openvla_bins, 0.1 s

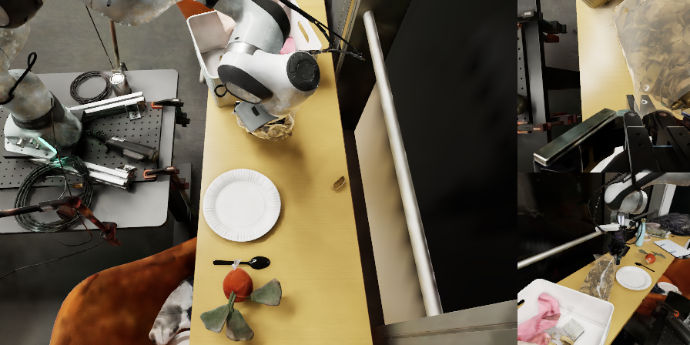R -18 -137 918, -28 10 96, 95 18 26, 10. Camera 956, 0 -46 -89

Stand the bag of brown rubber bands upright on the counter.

127 122 125 114 131 126 1
